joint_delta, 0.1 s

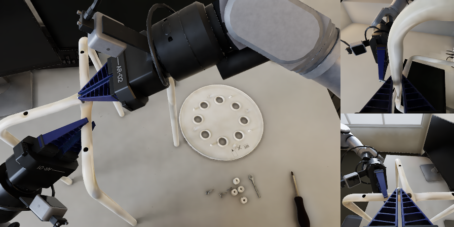R joints -105 -47 60 -81 41 -54 47, 377 160 486, -11 91 -40, 99 12 0, 8. L joints 15 85 -5 -125 37 -49 139, 342 164 439, 44 -83 34, 4 -36 -93, 18. Camera 151 28 838, 46 -3 -89, -7 -100 0

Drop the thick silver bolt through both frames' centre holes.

R500505499509499494496492 L500500500500500500500482
